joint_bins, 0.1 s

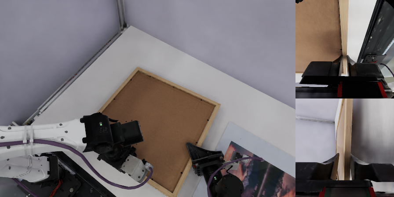R joints 24 108 30 61 -19 72, 351 -51 68, 69 67 -28, -6 -33 -94, 37. L joints -40 82 56 -59 13 47, 167 150 78, -8 -23 -97, -99 -4 9, 15. Camera 137 -6 756, 37 26 -89, 57 -82 0

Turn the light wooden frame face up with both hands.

128 129 128 132 127 131 96 128 125 124 131 128 129 0
